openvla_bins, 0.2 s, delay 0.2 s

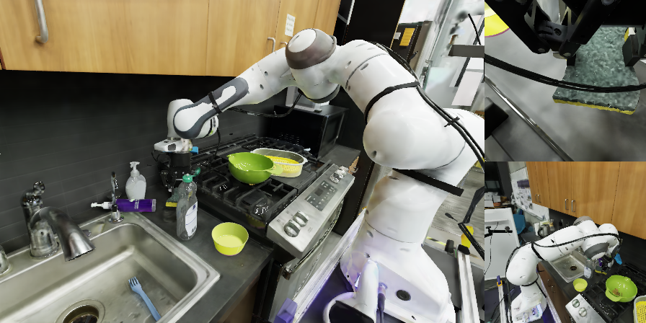R -231 127 872, -4 99 15, -99 -2 -12, 48. Camera 687, 11 -91 -39

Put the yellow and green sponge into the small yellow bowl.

128 128 128 128 128 128 23
